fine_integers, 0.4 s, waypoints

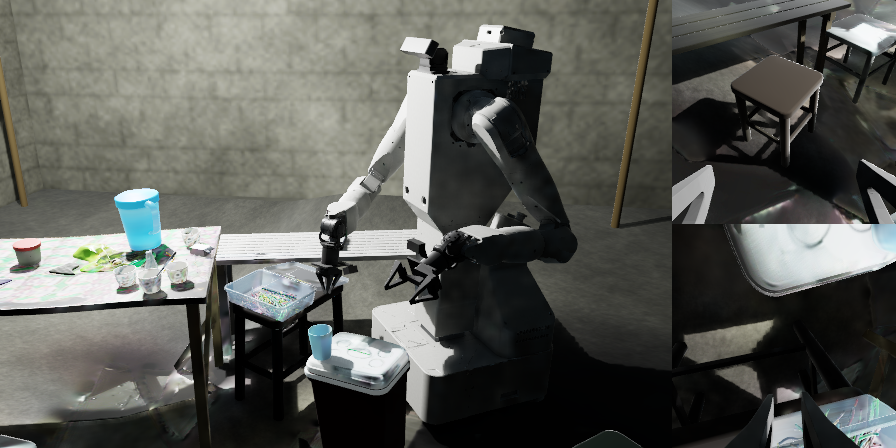R 442 5 483, 14 15 -98, 87 46 20, 17. L 395 452 678, 88 27 -38, 30 -96 0, 89. Camera 979 1657 1347, -30 -89 -34, -95 32 0
44157,468,48271,15829,26451,3164,1749,39485,45151,67797,-24548,-3752,-16428,8908

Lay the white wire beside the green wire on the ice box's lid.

46557,-15493,48042,16504,25811,2973,1850,39489,45137,67788,-24551,-3751,-16427,8907
